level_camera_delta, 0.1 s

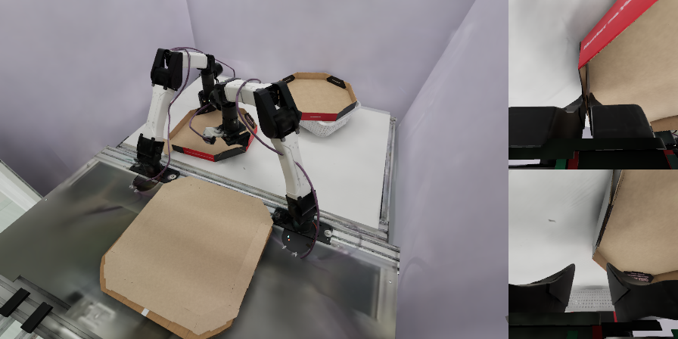R -55 660 746, 2 100 -1, -61 1 79, 55. L -252 716 1045, -4 100 0, 42 2 -91, 6. Camera 735, 0 74 67, 100 0 0

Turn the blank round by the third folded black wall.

R500500500500500500501 L539492508497532498494
